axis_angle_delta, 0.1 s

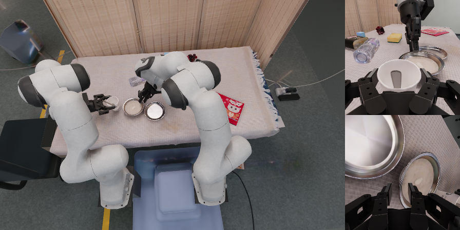R 471 123 52, -32 48 -82, -44 69 58, 29. L 447 313 80, 37 -89 -27, -92 -38 0, 68. Camera -193 -47 1116, 46 -1 -89, -3 -100 0

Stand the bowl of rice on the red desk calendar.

right position: -0.1 0.7 -0.7; rotation: 0.18 -0.90 -0.40 0.8; gripper: 2.9
left position: 0.0 0.0 0.0; gripper: 6.8
